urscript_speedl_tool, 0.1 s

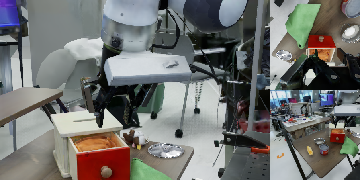R -41 244 737, -15 93 34, -92 0 -39, 52. Camera 427, 0 25 97, 100 0 0

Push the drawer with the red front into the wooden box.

speedl(in_tool([-0.005, 0.005, 0.016, 0.01, -0.04, 0.10]), a=5)
rq_move(103)
